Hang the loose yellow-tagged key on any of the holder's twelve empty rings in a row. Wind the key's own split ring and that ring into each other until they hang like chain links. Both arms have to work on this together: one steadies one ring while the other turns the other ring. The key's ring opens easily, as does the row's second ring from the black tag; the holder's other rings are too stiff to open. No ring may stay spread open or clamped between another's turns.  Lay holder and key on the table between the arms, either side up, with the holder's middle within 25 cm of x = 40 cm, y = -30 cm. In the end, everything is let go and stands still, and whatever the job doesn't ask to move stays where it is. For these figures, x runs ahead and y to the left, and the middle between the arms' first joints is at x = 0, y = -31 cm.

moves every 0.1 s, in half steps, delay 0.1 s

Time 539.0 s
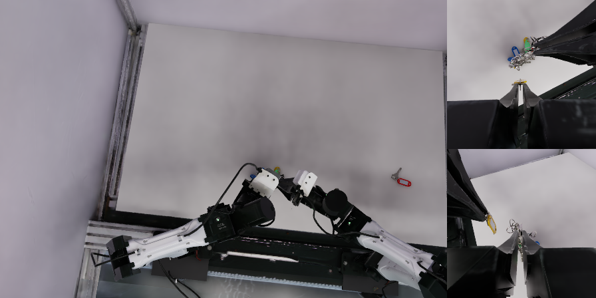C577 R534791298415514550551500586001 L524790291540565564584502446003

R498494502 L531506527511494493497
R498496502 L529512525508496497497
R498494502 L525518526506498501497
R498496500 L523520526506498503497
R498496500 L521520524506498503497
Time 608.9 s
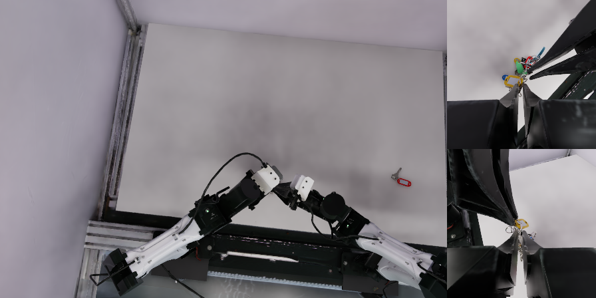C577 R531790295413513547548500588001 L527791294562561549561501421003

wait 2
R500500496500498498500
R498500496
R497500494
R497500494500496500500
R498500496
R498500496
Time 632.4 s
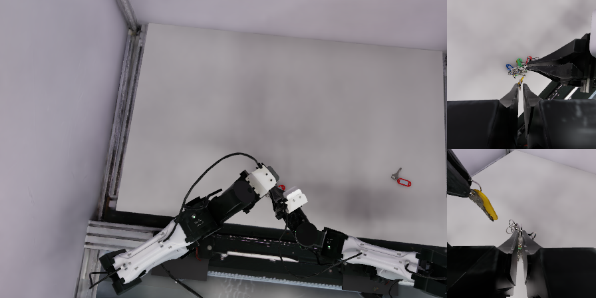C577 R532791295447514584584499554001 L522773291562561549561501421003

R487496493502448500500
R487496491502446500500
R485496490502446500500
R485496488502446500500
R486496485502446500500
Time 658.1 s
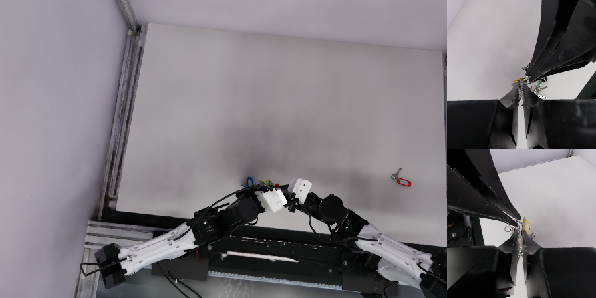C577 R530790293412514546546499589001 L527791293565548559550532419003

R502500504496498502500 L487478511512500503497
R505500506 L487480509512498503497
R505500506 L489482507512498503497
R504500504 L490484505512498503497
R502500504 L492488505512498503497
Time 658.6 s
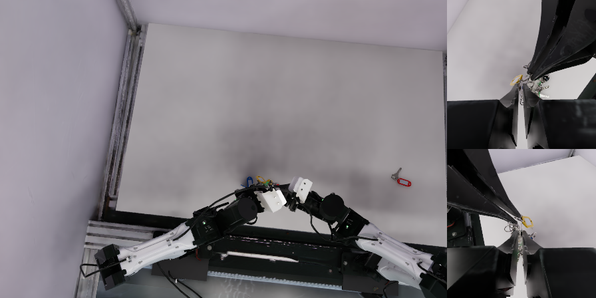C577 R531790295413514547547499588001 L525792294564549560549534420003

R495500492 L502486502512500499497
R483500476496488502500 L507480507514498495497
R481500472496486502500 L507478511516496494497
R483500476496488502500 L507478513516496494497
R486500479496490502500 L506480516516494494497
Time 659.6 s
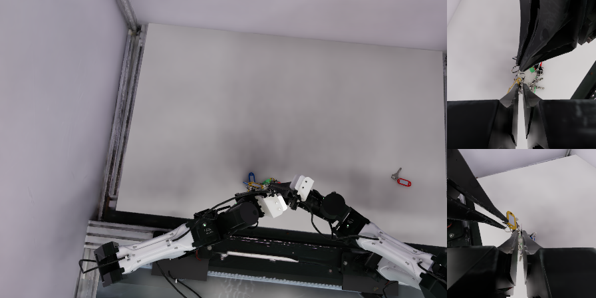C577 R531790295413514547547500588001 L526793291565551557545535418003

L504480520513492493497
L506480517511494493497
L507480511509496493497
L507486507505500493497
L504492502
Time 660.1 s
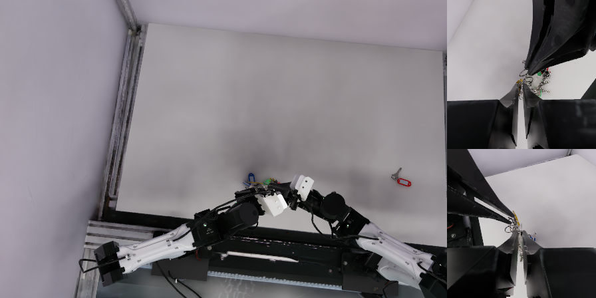C577 R531790295412514546547501588001 L526791293563546562549539422003

hold
hold
hold
hold
hold
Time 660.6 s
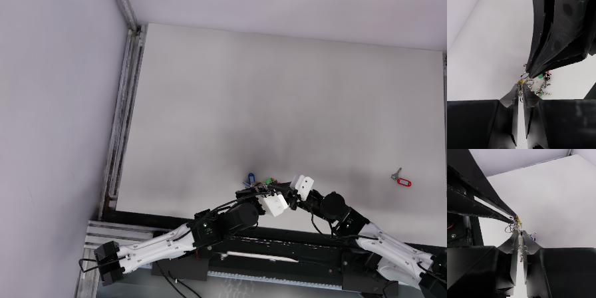C577 R531790295412514546547501588001 L527790294564545562549539422003

hold
hold
hold
hold
hold
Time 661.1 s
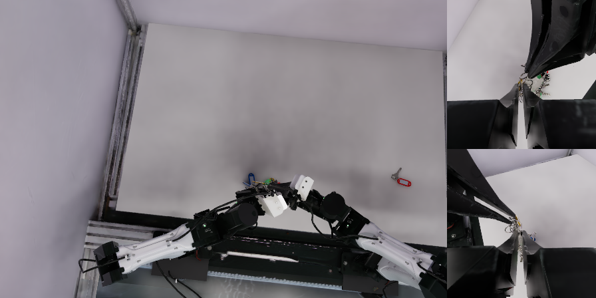C577 R531790295412514546547501588001 L527790293565545562548539421003

hold
hold
hold
hold
hold
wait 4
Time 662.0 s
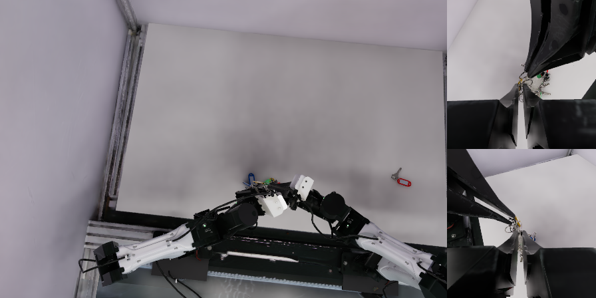C577 R531790295412514546547501588001 L527790293565545561548539421003

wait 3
L500500502
L502500502
L502502502
hold
L502502502
L502504502
L502504502
L502504502
L504502504
L504498504
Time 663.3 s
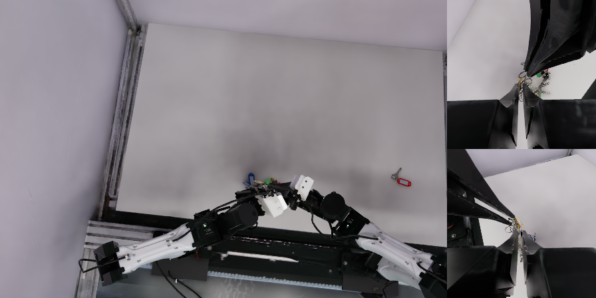C577 R531790295412514546547501588001 L527791293564546561548539421003

L504496502
L504496500
L502496500
L502496500
hold
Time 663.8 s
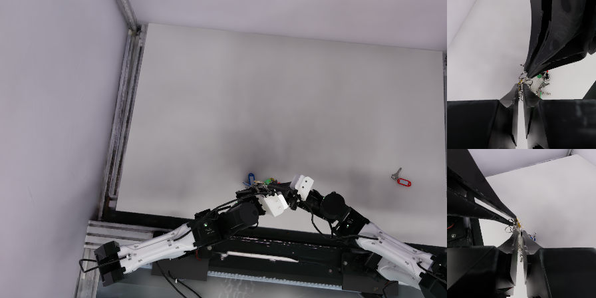C577 R531790295412514546547501588001 L527791293564546562548539421003

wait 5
L500496500
L502496498
L502496498
L502494498
L500494500
L500494500
L500494500
L502496500
L500496500
L500496500
L500496500
L500496500
L500496500
L500496500
L500496500
L500496500
L500496500
L500496500
hold
hold
hold
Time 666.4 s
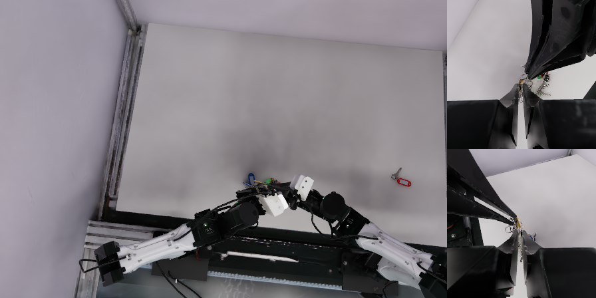C577 R531790295412514546547500588001 L527790293565545562548539421003

hold
hold
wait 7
L500500500498498498497
L502500498
L502500498496496496497
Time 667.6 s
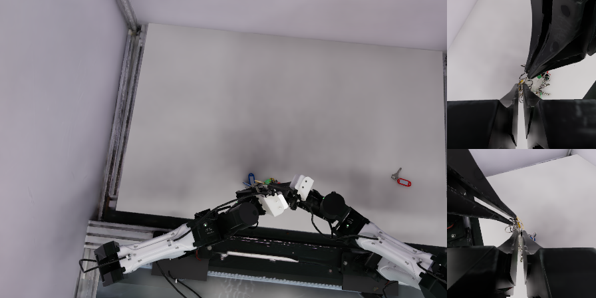C577 R531790295412514546547500588001 L527791293564545562548539421003

hold
hold
hold
hold
hold
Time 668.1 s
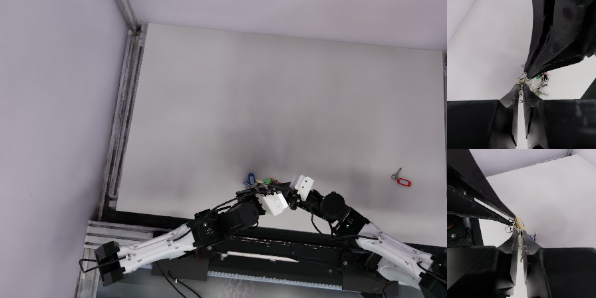C577 R531790295412514546547500588001 L527790293564545561550536421003

hold
hold
hold
hold
hold
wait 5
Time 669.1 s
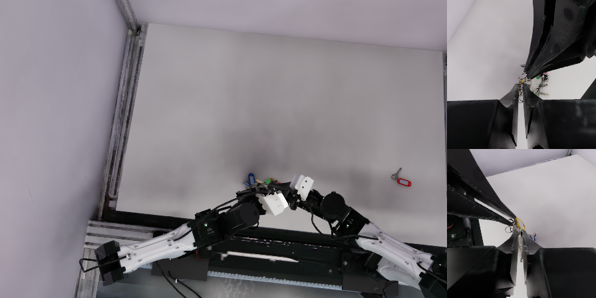C577 R531790295412514546547500588001 L527790293564546562550536422003

R500500498
hold
hold
R500500496
R500500496
R498500496
R498500496
R500500496
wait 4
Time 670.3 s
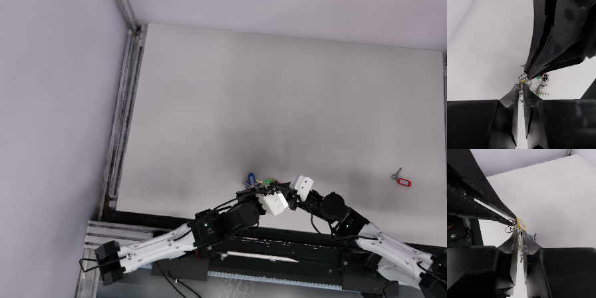C577 R531790295413514547547500588001 L527791293564546562550536422003

L500500500502502500497
hold
R500500498
R500500496
R500500496500498500500
R497500494
R498500496
R500500496
hold
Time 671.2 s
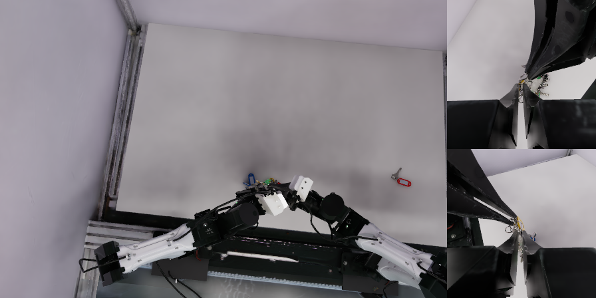C577 R530790294413514547547500588001 L527790293564545562550537422003

L502504500
L502504500
L500506500
L500506500
L500506500
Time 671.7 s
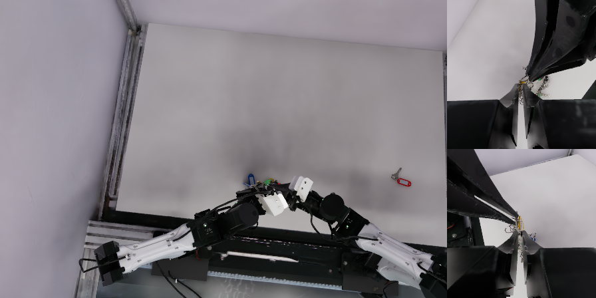C577 R530790294412514546547500588001 L527790293565544562550537422003

L498508498
L498506498
L498506500
L498504500
L498504500
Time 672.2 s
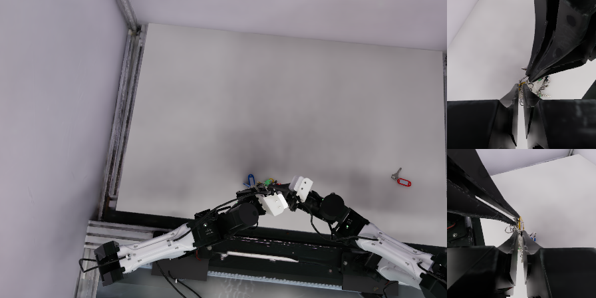C577 R530790294412514546546500589001 L528790293565544562550537422003

L498504498
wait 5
R502500502
R502500504
R505500506
R505500508
R505500508
R505500506
R503500506
R503500506
R503500506
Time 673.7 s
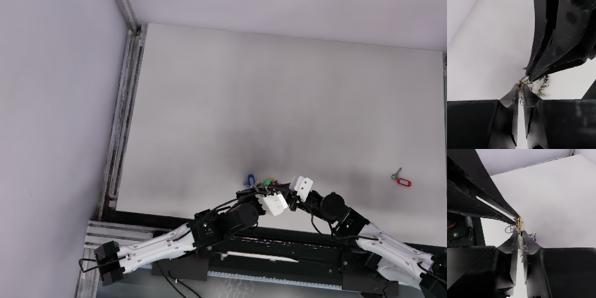C577 R530790294412514545545501589001 L527790293565544562550537422003

R503500506
R503500506
R503500506
R500500504
hold
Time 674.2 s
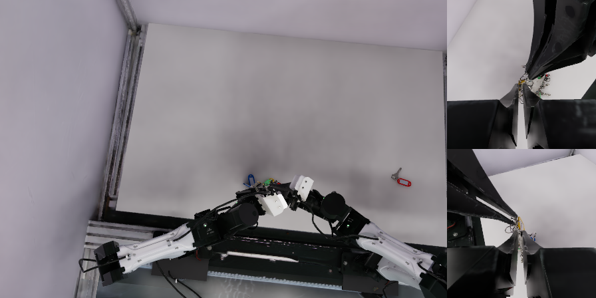C577 R531790294412514545546501589001 L527791293564546562549537421003

L504494502
L506492501
L506492501
L504492502
L504492502
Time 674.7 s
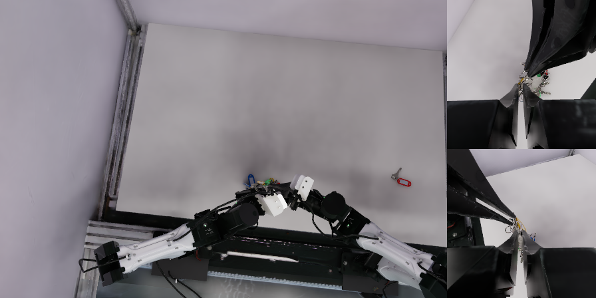C577 R531790295412514546546501589001 L527791293564546562549537421003

L504494502
L504492502
L504494502
L504494502
L504494502
L502496502
L502496502
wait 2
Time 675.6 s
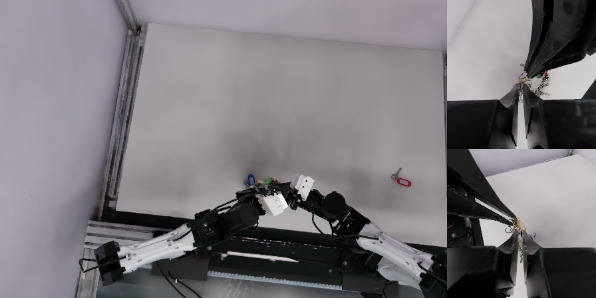C577 R531790295412514546546501589001 L527791293564545562549537421003

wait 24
R500500498
R498500496
R497500494
R495500492
R497500492
R497500492
R497500494
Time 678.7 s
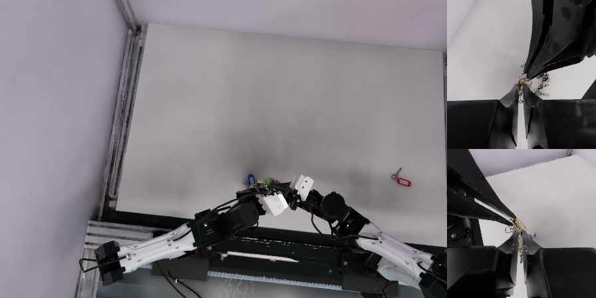C577 R531790295413514546547500588001 L527790293564545562550537421003

R497500494
R497500492
R497500494
R497500494
R497500494
R499500494
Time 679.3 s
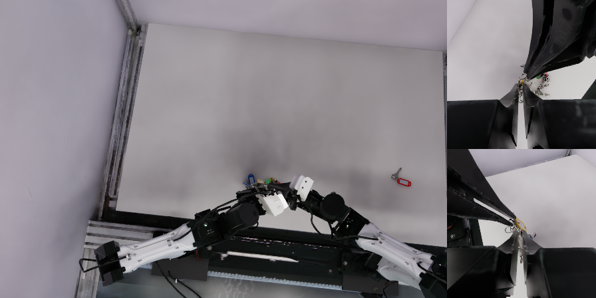C577 R531790295413514547548500588001 L527790293564545562550537421003

R500500496
R500500496
R500500496
R500500496
R500500496
R500500496
R500500496
R500500496
R500500496
R500500496
R500500496
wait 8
L498500500500500502497
hold
hold
hold
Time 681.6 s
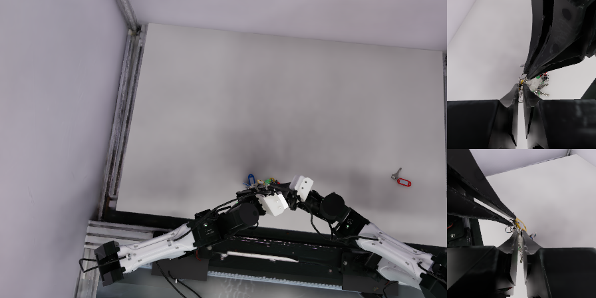C577 R531790294413514547547500588001 L527791293565545561549537421003

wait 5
L500500502502500502497
hold
L500498502504502504497
hold
hold
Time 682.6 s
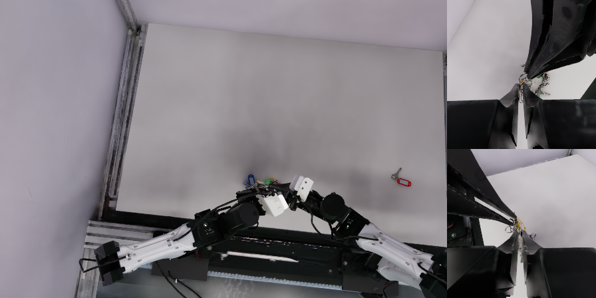C577 R530790294412514545545500589001 L527791293565546561547538421003

R503500506 L498498502
R501500506
R501500506
R503500506
R503500506
R501500506
R501500506
R501500506
R503500506
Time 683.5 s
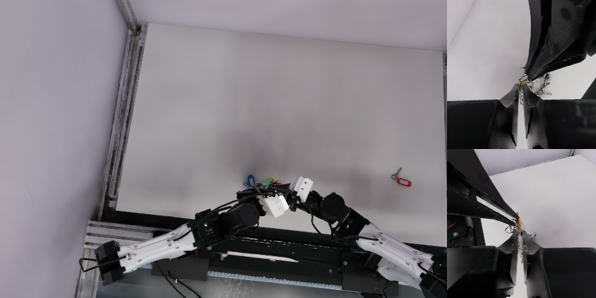C577 R530790294412514545545500589001 L527791293565546561547539421003

R501500506
R501500506
R500500504
R500502504
hold
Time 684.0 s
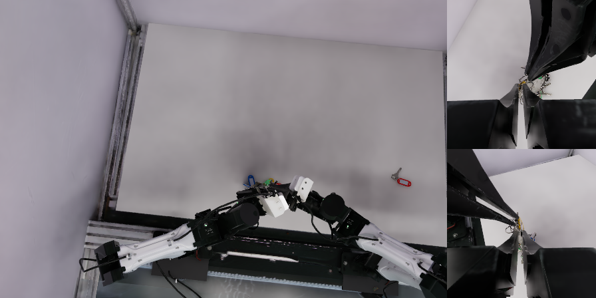C577 R530790294412514546546500589001 L527790293565546561547539421003

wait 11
L502502500
hold
L502502502
L504502502
L504504502
L504504504
L504504504
L504504504
L506502501
L506502501
L504502502
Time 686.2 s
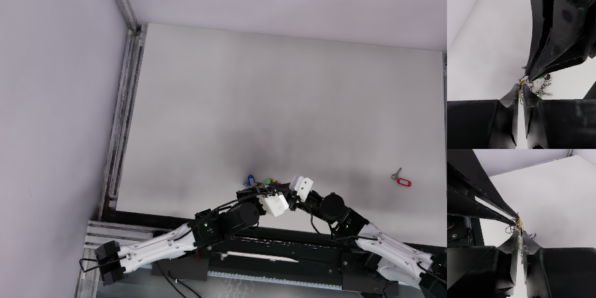C577 R530790294412514546547500588001 L527790293564546562548539421003

hold
hold
hold
hold
L502500500496504498497
L500500500492506499497
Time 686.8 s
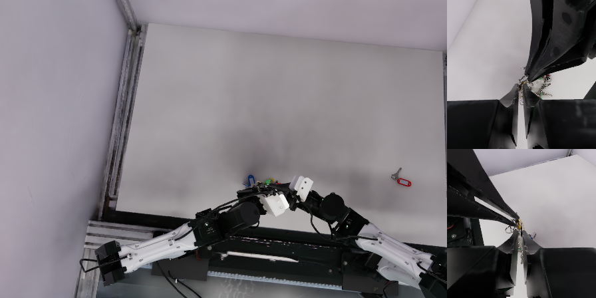C577 R530790294413514547547500588001 L528791294565546561547539421003

L500500502486510497497
L500500498479512496497
R497500494 L498502496476516497497
R497500492 L497500494476518497497
R497500492 L497500494476520497497
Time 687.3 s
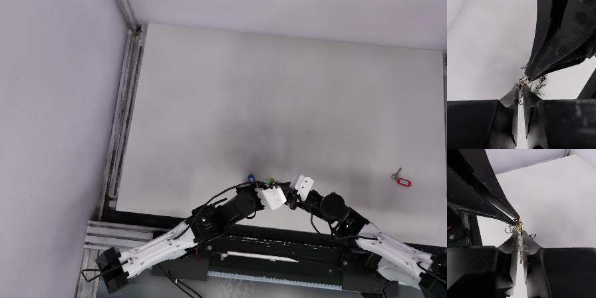C577 R531790295413514548548500588001 L528791295570548553545530415003

R497500492 L497498492476520497497
R497500492 L499498492480520498497
R497500494 L499496490484518498497
R497500494 L499496490490514501497
R497500494 L501496490494510501497
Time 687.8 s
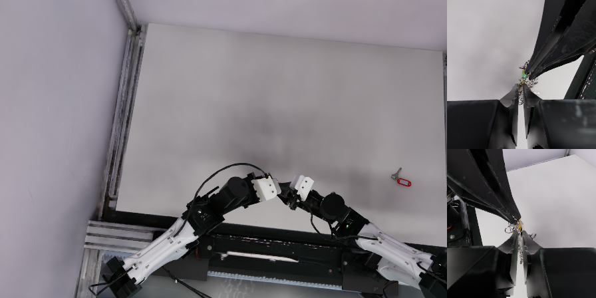C577 R531790295413514548548500588001 L527791295576552540537516409003

R497500494 L499496490496506502497
R500500496 L499496492
R500500496 L499496492
L501496494
L501496494
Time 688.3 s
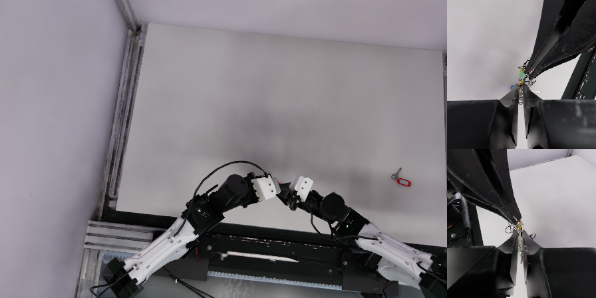C577 R531790294412514546547500588001 L527791294576553538536515408003

L502498496
hold
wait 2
L502498498494502505497
L502498500491502507497
L502500500485504514497
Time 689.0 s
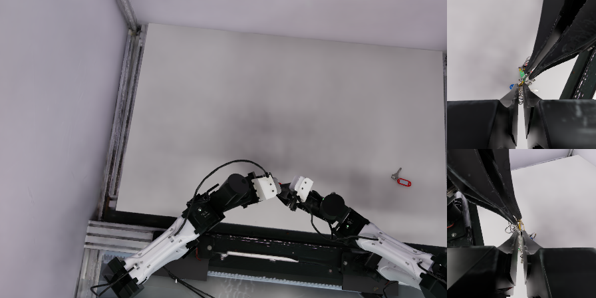C577 R530790294412514545546500589001 L527791294575556536534513407003

L502498502483506514497
L502500504482506518497
L502500502480508518497
L502500502482508520497
L502500502482508520497
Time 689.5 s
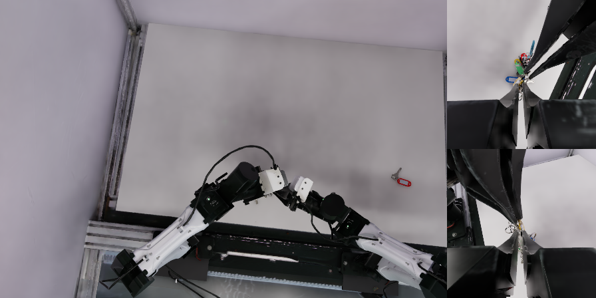C577 R531790294412514546546500589001 L527791294568569525530505405003

L502500502486508518497
L502500502487508513497
L502500500493506507497
L502500500496506504497
hold
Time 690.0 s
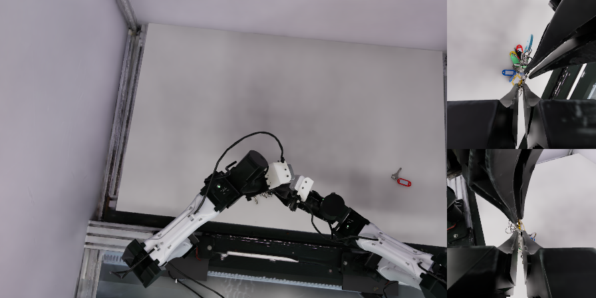C577 R531790294412514546547502588001 L527791294562577517528500404003

hold
hold
hold
hold
hold
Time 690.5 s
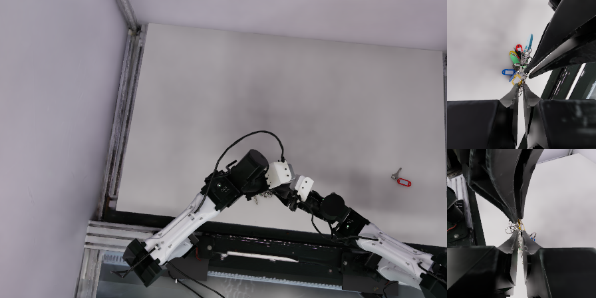C577 R531790294412514546547502588001 L527791294561577516527499404003

hold
hold
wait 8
L502502502496496498497
L502502502492492497497
L504502502487490495497
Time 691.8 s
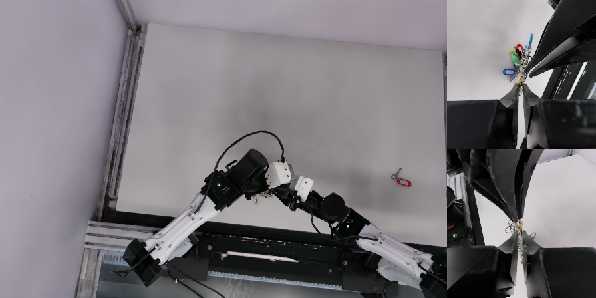C577 R531790294412514546547501588001 L527791294561577516526500403003

L504502500485488493497
L504502498482488502497
L504500500481488510497
L506502499478488518497
L506502499478488522497
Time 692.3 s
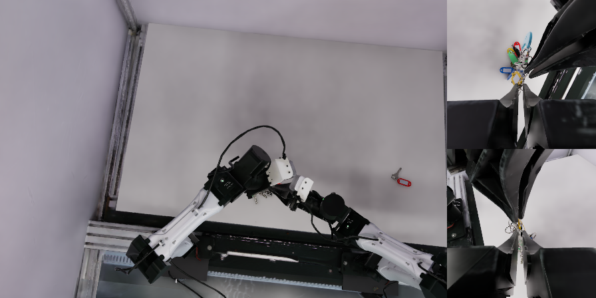C577 R531790294413514546547500588001 L527791295557581511529493404003

L504502500480486524497
L504502500483488526497
L502502500488488517497
L502500498493490509497
L502500498498490500497
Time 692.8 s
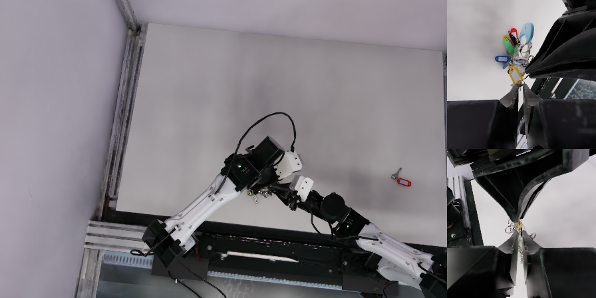C577 R531790294413514547547500588001 L527791295544590504532488406003

L504498498500492498497
L504498498500492498497
L504498498500492498497
L504498498500494498497
hold
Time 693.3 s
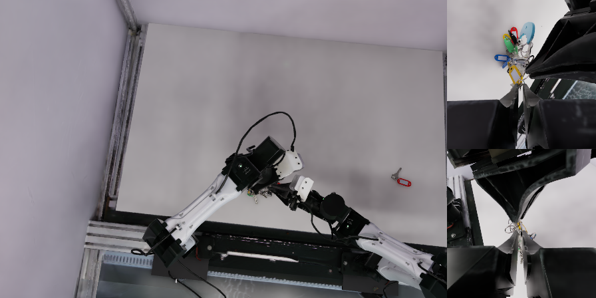C577 R531790294413514547547500588001 L527792295543590505534488407003

hold
hold
hold
hold
hold
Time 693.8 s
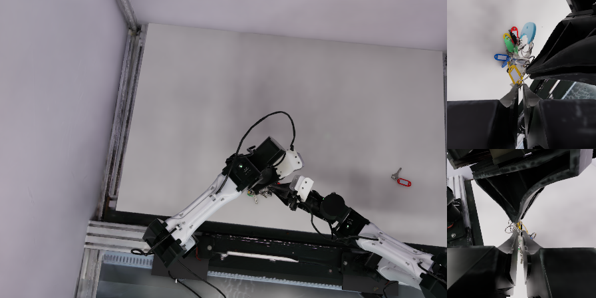C577 R531790294413514546547500588001 L527792295543590505536488408003

L504500500496500504497
L504500500493500511497
L504500502490500519497
L504502502488500523497
L504502502487500526497
L504502502486500524497
L504504502486500524497
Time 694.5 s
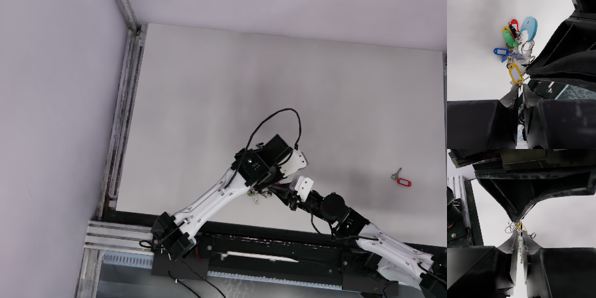C577 R531790294413514546547500588001 L527791295532595501537488408003

L504506502486500524497
L504506502488500521497
L504506502488500521497
L504506502491500515497
L504506502493500511497
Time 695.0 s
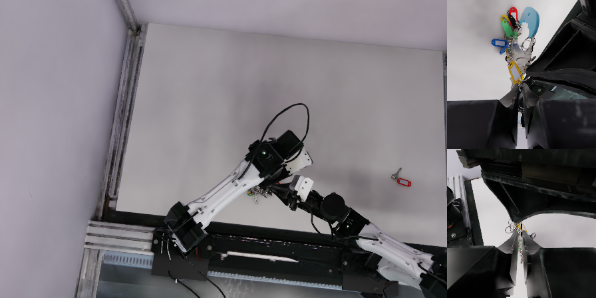C577 R531790294413514546547500588001 L527791295520598495539487409003

L504506502495500507497
L504506502494500505497
L504506502496500504497
L504506502496500504497
L504504502
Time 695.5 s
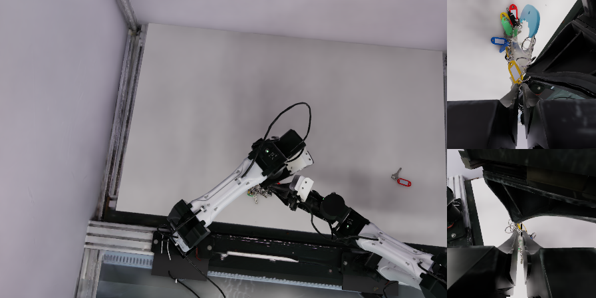C577 R531790294413514546547500588001 L527791295519598494539487409003

L502504502
L502504502
L504504502
L504504502
L504504502
R500500498503500506500 L502502502506498499497
R500500498505500512500 L502500502514498497497
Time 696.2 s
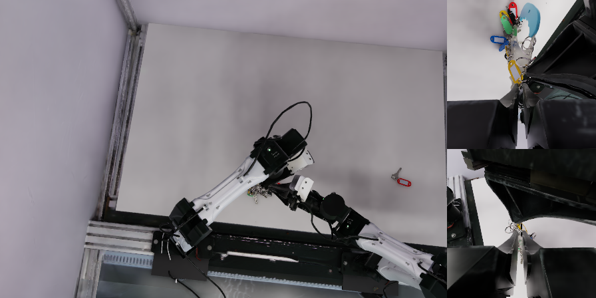C577 R531790294413514546547500588001 L527792295517598493539487409003

R500500498508500515500 L502498502520498496497
R500500500510498517500 L502498502525498493497
R502500502512500519500 L498494502529496491497
R504500504512502519500 L499494506531496491497
R507500507512504519500 L501492508531496491497
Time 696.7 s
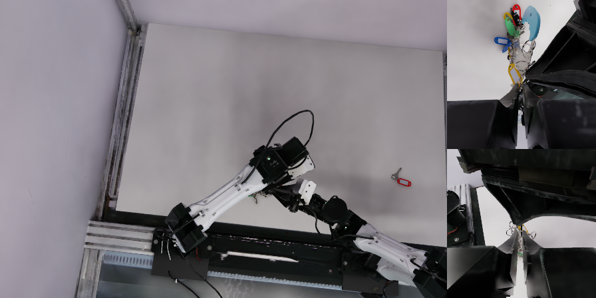C577 R530791293411502545545501589001 L527792293518598504539497408003

R509500509512504517500 L501492510531498491497
R509500509512504517500 L501492510531498491497
R509498509512504519500 L501490512533500489497
R511498511510506519500 L503488512533500489497
R511498511510506519500 L503486514535500486497
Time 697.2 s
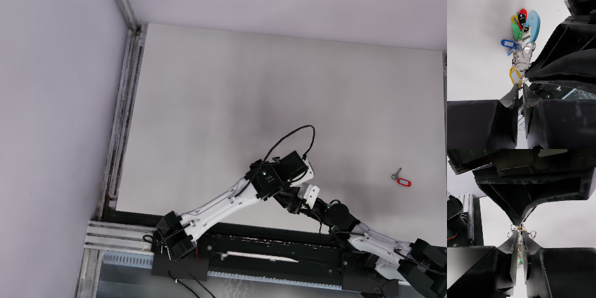C577 R530791292411489544544500590001 L527792293520596518537510407003

R513496511508506519500 L503486514535502486497
R513496511508506519500 L505486514535502486497
R511494513506506516500 L505486514527500487497
R511494513503506510500 L506486516519498490497
R511492513501506506500 L504486518515498490497
